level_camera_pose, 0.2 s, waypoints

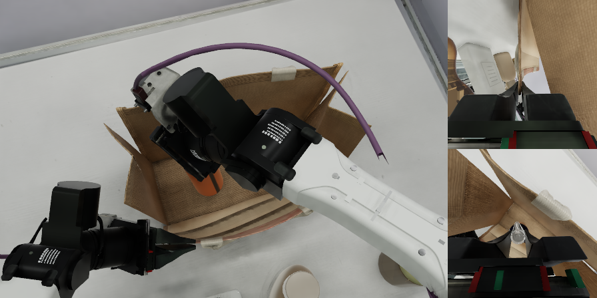R -57 629 226, -51 78 37, 57 -2 82, 32. L -67 686 86, 71 68 19, 4 -31 95, 3. Camera 818, -1 94 34, 100 1 0
R486657306449578537557498582032 L483672271571568519504469595003

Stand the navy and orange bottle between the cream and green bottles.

R488642305439570538552499585000 L481678272565573519502474596001
